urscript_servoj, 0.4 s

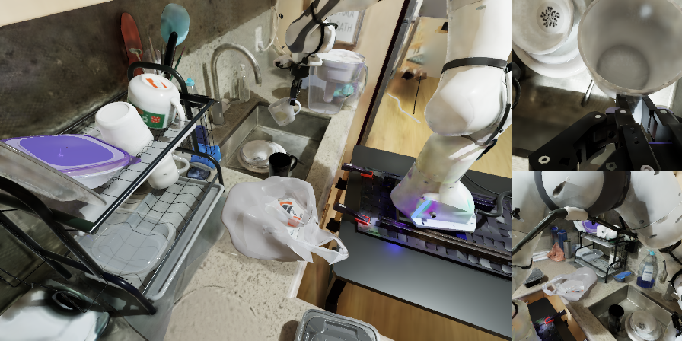R joints -46 30 4 -109 11 135 128, 481 -386 245, 7 17 -98, 3 -99 -17, 17. Camera 291 636 797, 25 -68 -69, -94 -34 0
servoj([-0.7964, 0.5265, 0.0741, -1.9008, 0.1891, 2.3647, 2.2337])
rq_move(206)

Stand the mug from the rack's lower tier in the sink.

servoj([-0.6978, 0.6239, 0.0162, -1.8085, 0.1177, 2.4465, 2.3632])
rq_move(255)
